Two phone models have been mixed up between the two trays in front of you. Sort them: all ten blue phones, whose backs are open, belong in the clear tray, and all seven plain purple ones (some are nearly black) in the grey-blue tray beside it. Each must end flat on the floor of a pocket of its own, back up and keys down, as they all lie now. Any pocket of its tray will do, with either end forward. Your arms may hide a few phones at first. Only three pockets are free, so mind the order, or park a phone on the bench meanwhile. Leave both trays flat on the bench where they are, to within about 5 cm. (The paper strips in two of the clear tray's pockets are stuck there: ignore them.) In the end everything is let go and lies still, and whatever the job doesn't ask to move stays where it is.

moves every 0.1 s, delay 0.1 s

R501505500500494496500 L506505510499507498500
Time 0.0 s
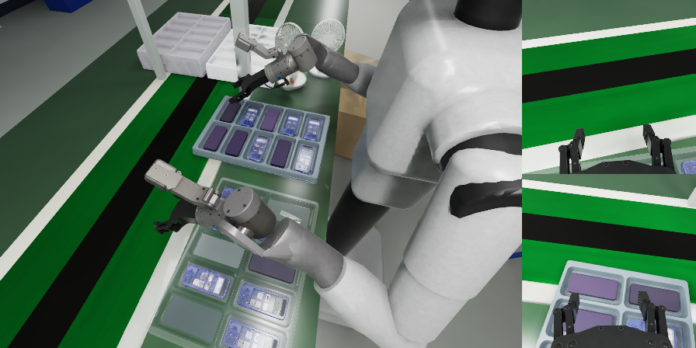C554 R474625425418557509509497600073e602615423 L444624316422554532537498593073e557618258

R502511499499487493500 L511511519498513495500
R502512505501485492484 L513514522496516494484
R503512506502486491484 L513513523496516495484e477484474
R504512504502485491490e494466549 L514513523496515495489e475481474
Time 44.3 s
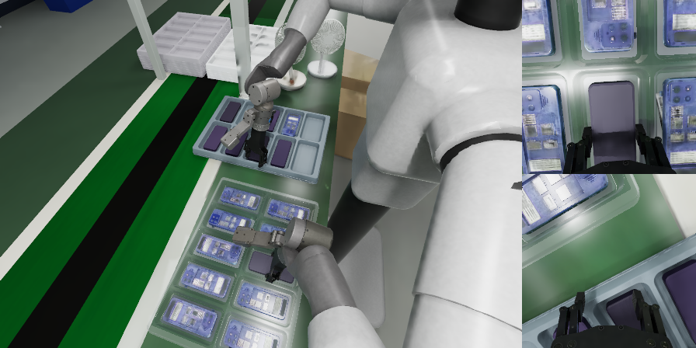C554 R492667385487598484430503571059e543560450 L507673297477597506529501596054e527567224

R501496502 L498476505501502500490
R502493504 L498481509501504501490
R504492510 L501486517500508501490
R506493514 L504488525500511500490
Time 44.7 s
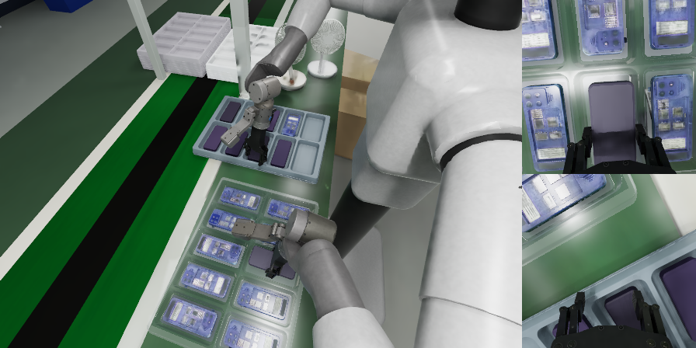C554 R493665387487598483430503571059e545558452 L507666300477597507534501594054e527566225

R508496518500499500500 L506491532501513500490
R509498519e511489510 L506493533501513500490
R509499519e512490509 L507496533501514500490
R508499520 L506498533501514501490
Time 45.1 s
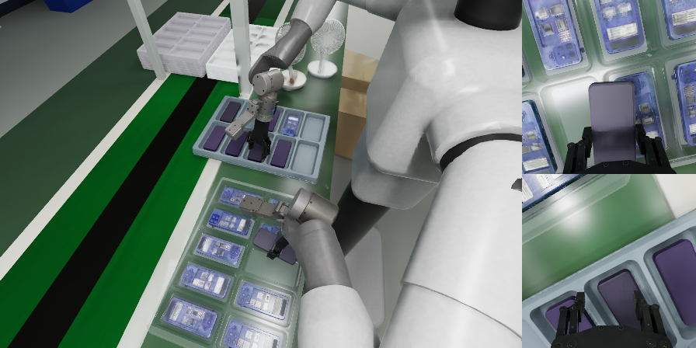C554 R496664394487598483429502571059e549555455 L510663312480597512551500586054e520571230

R508500519500499500500 L505499531500514501490
R509500519 L507499531500514500490
R509500519 L507499531500514500490e484516524
R509500519 L508499531500514500490e485515525
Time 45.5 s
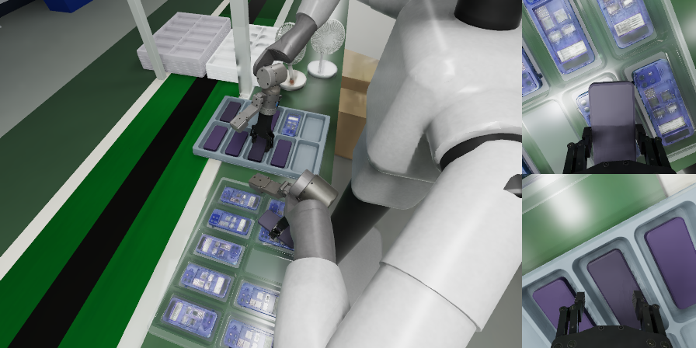C554 R499664402487598483429502570059e554553459 L513663325482597516567500574054e513577240

R508500518500499500500 L508500531500513500490
R508499518 L508500531500513500490
R509499519 L508499531500514500490
R509500519 L508499530500514501490
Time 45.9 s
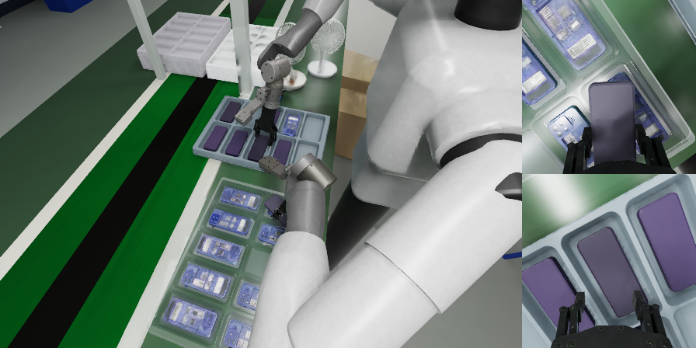C554 R502664410487598483428502569059e560551461 L517663337486597519580500560054e507581250

R509500519500499500500 L508499530500514501490
R508500518 L509499530500514500490e484500533
R508500518 L509499531500513500490e484497534
R508500519e518502506 L508499530500513501490
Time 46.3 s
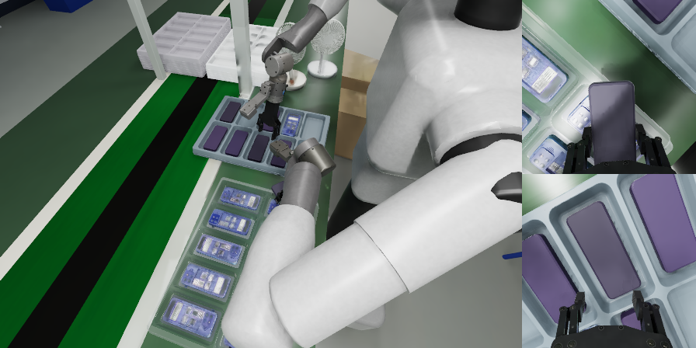C554 R505664417487598483427502568059e566549464 L521663349489597522590500544054e501583263

R508499520500500499500e519503506 L510500530500514500490
R509500519 L510500530500514500490
R508501519500500500500 L509499530500514501490
R508501520 L510499529500514501490
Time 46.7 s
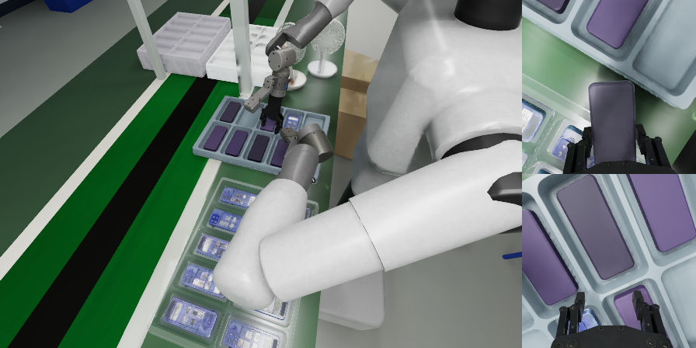C554 R508664424488598483426502568059e572549466 L526663361494597524597500525054e498584276

R508500520 L511499529500513500490
R508500520500500500500 L510499529500513500490e495493534
R508500520 L510499530500513501490e496490535
R508500521500499500500e518504503 L509499529500514501490
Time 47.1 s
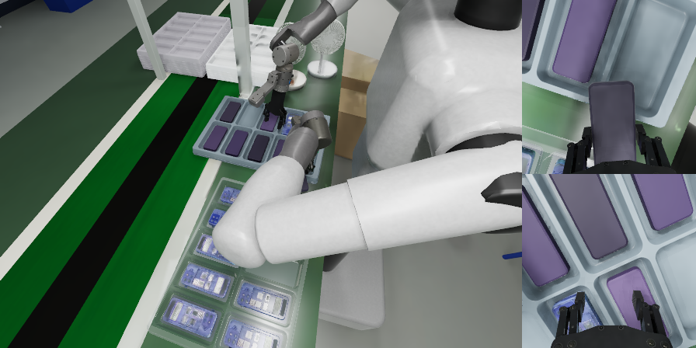C554 R511664432488598483426502567059e578549467 L531663373499597524600500507054e497583289

R508500521e518505502 L511500529500514501490
R508501519 L510500529500513501490
R505501511 L507499517500507500490e498486524
R505501511 L505499514500506500490e498483522
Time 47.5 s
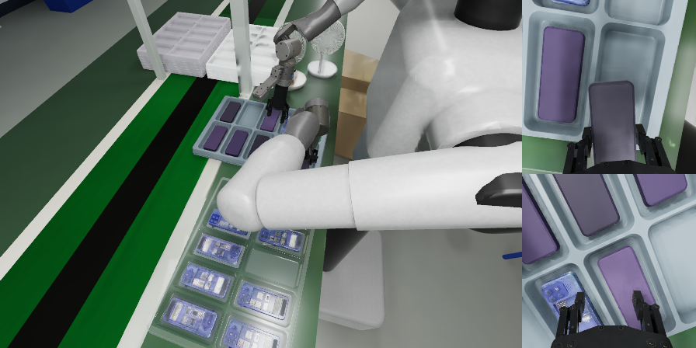C554 R514664439488598483425502566059e583549467 L536663384503597525600499490054e497581301

R505501512 L503501516500508501490
R506501514 L506501518500508501490
R503501508 L503500509499505501490
R503501506 L503500507499504501490e500488514
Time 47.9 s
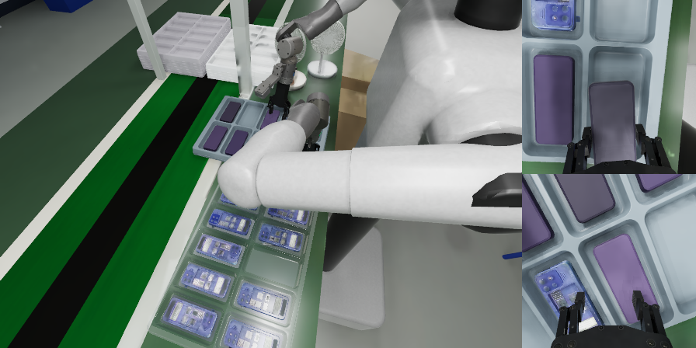C554 R515665442488598483425502566059e585549468 L538663389505597524598500481054e498577308

R503501506 L502501508500504500490e500487514
R503501507 L502501509500504500490
R502500506500499500500 L500502507500503501490
R503500506 L502501506500503501490
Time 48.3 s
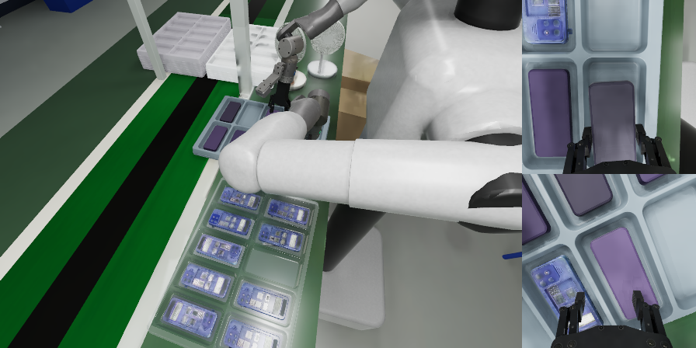C554 R516665444488598482425502566059e586549468 L540664392506597524597500475054e498574313

R503500506 L502501505500503500490
R503501506 L502501506500503500490
R502501504 L501501504e502493509
R501500503 Le501494506
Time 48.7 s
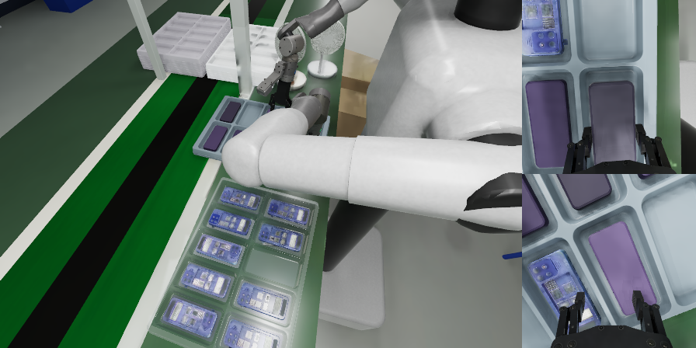C554 R517665446488598482424502565059e587549468 L541665395507597524596500472054e499573315

L498499501
hold
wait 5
L501503501
L501507502
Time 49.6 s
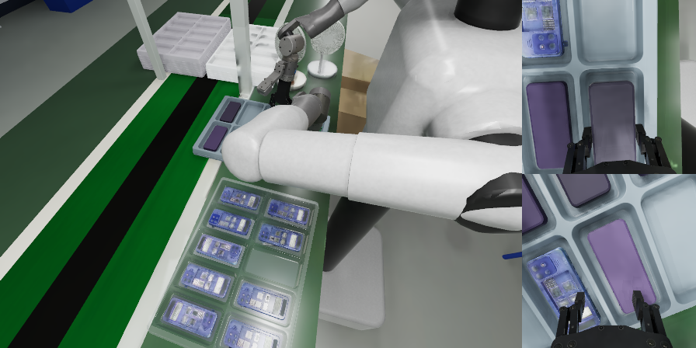C554 R517665446488598482424502566059e587549468 L541665395507597524596500472054e499573316

L501511501
L501513500
L501513500
L501512500
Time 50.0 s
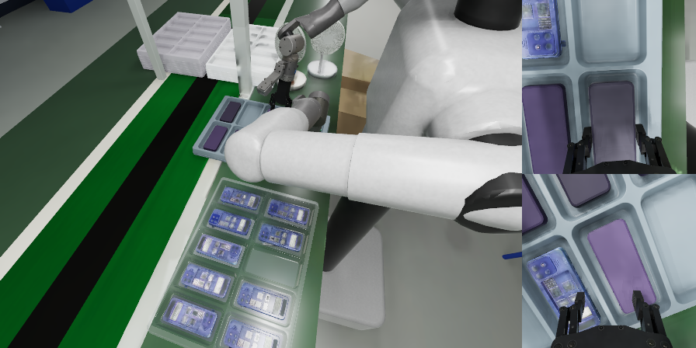C554 R517665446488598482425502566059e587549468 L541669395507597524596500472054e500574317

L501509500
L501507500
L501504500500501500514e502508498
L501502500500501500505e502507498
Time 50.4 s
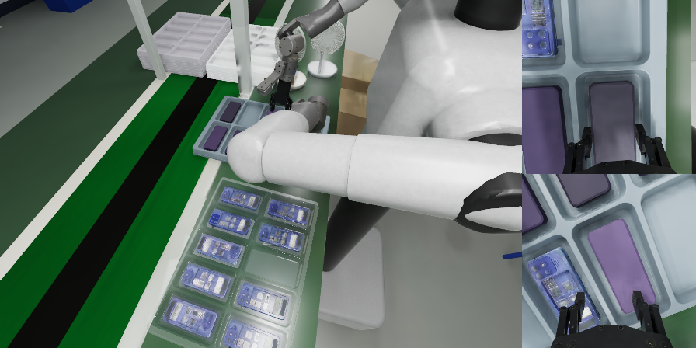C554 R517665446488598482425502566059e587549468 L541671395507597524596501471054e501575317

hold
hold
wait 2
L500491500
L499481500
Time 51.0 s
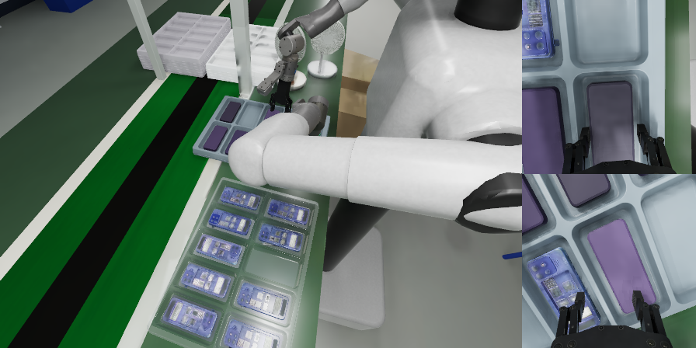C554 R517665446488598482425502566059e587549468 L541671395507597524596500472059e501576316

R501500499 L497480498500498500500
R502500498500498500500 L494484496500496500500
R504499497500496500500 L487490490500490500500
R506498495500496500500 L480493486500485501500
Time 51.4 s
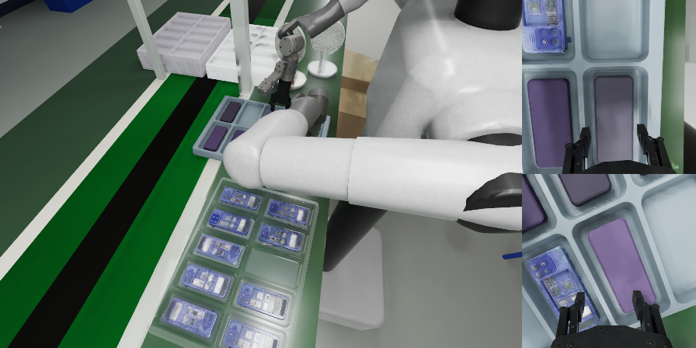C554 R517665446488598483423502564059e587549468 L538664393505597524598500479059e499575313

R506499495500496500500 L478497483499483500500
R506499494500495500500 L479499483499483499500
R506500495500495500500 L477500483500483500500
R506500495500495500500 L478499483500483500500
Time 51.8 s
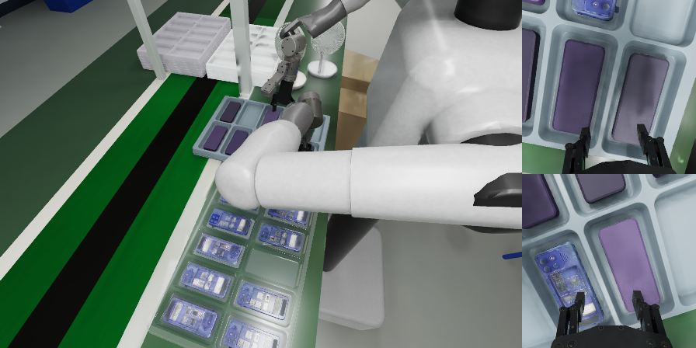C554 R519664445489598482419501559059e589549468 L528664386498597523600501505059e496577304

R507500495500496499500 L479499483500483499500
R506500494500496500500 L478499483500483499500
R506500495500495500500e506504500 L477500482499483500500
R507500495500495500500 L478499483499483500500
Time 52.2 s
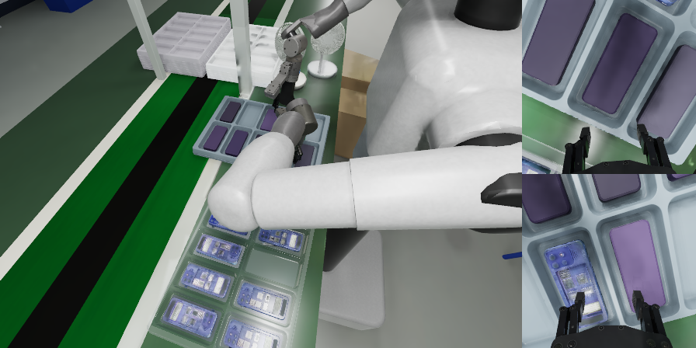C554 R522664444490598483415501553059e590549468 L518664379493597521596501530059e495577295

R507501494499496500500 L478499483500483500500
R507501493499496499500 L478499483500483500500
R507501494500495500500 L478500483500483499500
R507502494500495500500 L478500484500483499500
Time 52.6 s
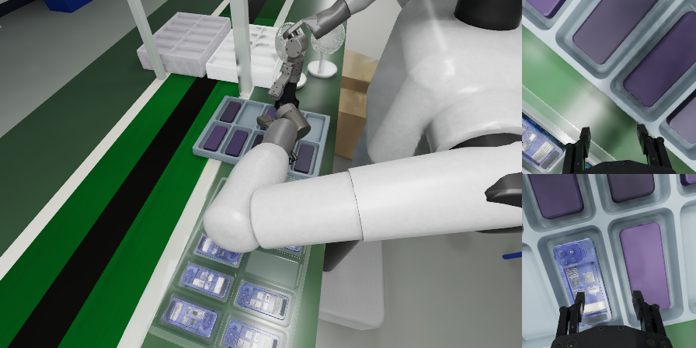C554 R524664442491598482412501548059e592550468 L509664372488598519585500552059e494577288

R507502495500496500500 L477500483500483499500
R506502495500496500500 L477499483500483499500
R507502494500495499500 L477499482499482500500
R507501494500495499500 L477500483499482500500
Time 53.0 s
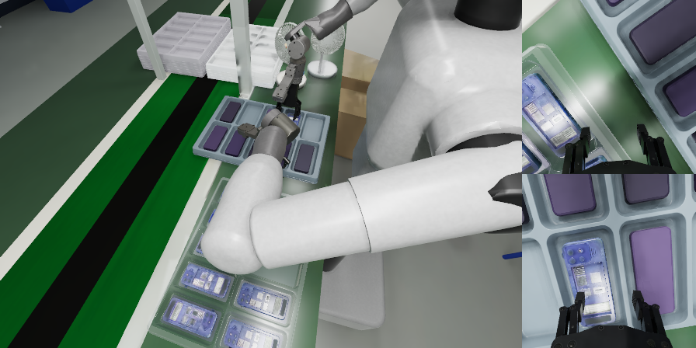C554 R526665441492598482409501542059e593550468 L499664365484598514569501572059e494577281

R507501494499495500500 L477500483500483499500
R506501494499495500500 L475500482500483499500
R506502496500496500500 L477502484500484500500
R505502495500497500500 L481505487500486500500
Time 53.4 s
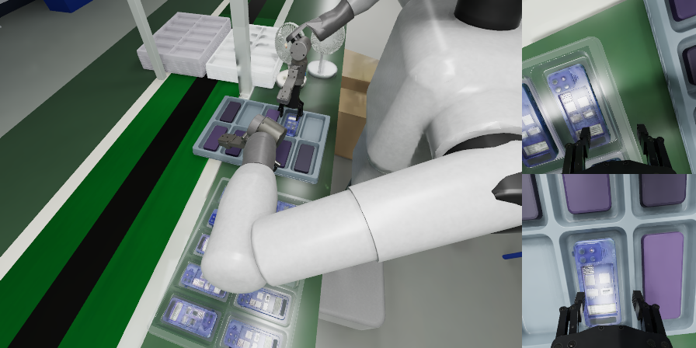C554 R528665440493598481407500536059e593550468 L489664358482598510550500587059e495578276

R505501496500497500500 L486505489500489499500
R504501497 L492503494500494500500
R503501497 L494502495500495500500
R503501497500499500500 L494503495500495500500
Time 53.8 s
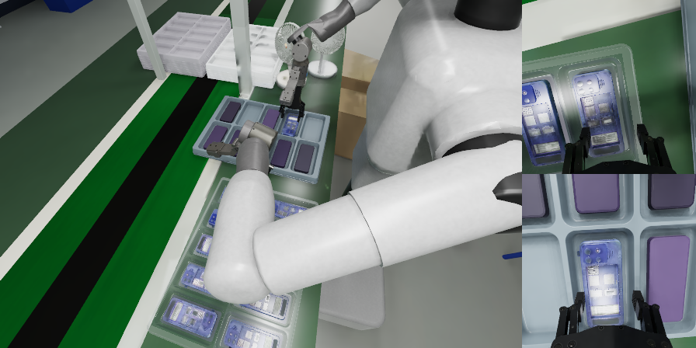C554 R529665439493598481406500534059e594550468 L486666355481598508540500592059e496578274

R503501497 L493503494500495500500
R503501497499498500500 L494503496500495500500
R503501497 L494503496500495499500
R503501499 L495503496500496499500
